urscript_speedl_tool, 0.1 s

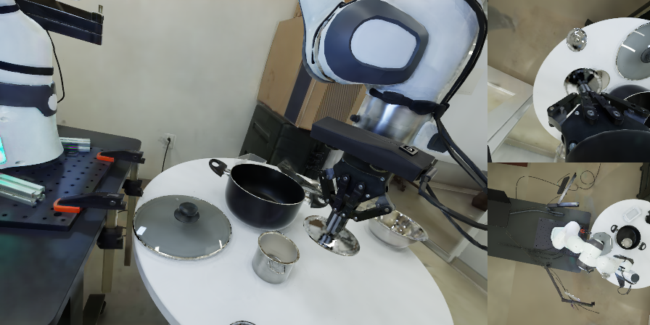R 223 205 340, 1 100 0, -67 0 74, 2. Camera 411, 11 37 92, 96 -28 0

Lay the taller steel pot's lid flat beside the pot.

speedl(in_tool([0.020, -0.033, 0.101, -0.03, 0.02, -0.26]), a=5)
rq_move(255)
